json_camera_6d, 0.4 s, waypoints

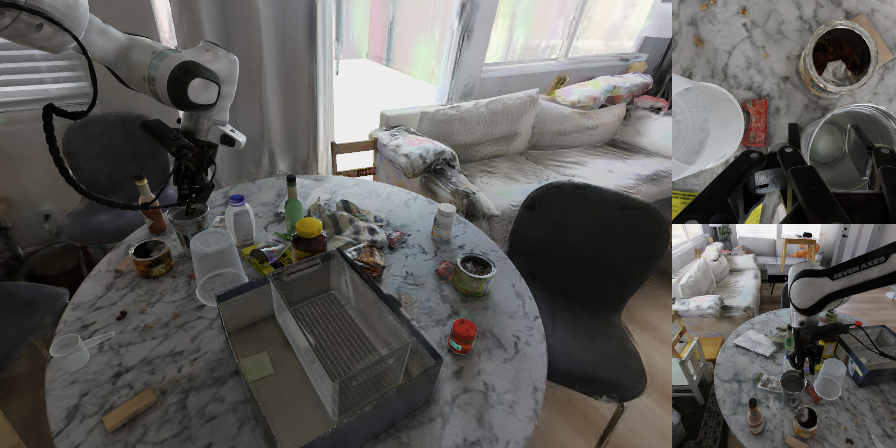R -341 -38 788, -35 88 33, -70 -48 53, 40. Camera 583, 1 -82 -57
{"arm": {"position": [-0.341, -0.038, 0.788], "rotation": [-0.623, 0.050, -0.780, -0.700, -0.479, 0.529], "gripper": 0.040}}

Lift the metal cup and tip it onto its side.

{"arm": {"position": [-0.336, -0.028, 0.804], "rotation": [-0.622, -0.083, -0.779, -0.640, -0.520, 0.566], "gripper": 0.040}}
